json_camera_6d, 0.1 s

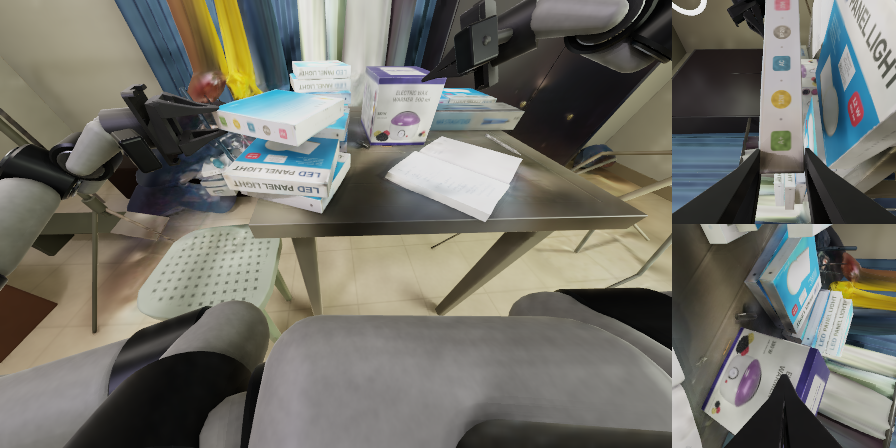R 169 -266 341, -65 -6 76, -37 -85 -38, 0. L -202 -175 318, 92 -28 28, -1 69 72, 31. Base. Camera 233, 0 -70 -72
{"right": {"position": [0.169, -0.266, 0.341], "rotation": [-0.667, 0.526, -0.527, -0.366, -0.848, -0.382], "gripper": 0.000}, "left": {"position": [-0.202, -0.175, 0.318], "rotation": [0.399, 0.662, -0.634, -0.007, 0.694, 0.720], "gripper": 0.031}, "base": [0.000, 0.000, 0.000]}

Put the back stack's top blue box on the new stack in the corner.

{"right": {"position": [0.169, -0.266, 0.341], "rotation": [-0.667, 0.525, -0.528, -0.366, -0.849, -0.382], "gripper": 0.000}, "left": {"position": [-0.206, -0.157, 0.317], "rotation": [0.377, 0.667, -0.643, -0.009, 0.697, 0.717], "gripper": 0.025}, "base": [0.000, 0.000, -0.001]}
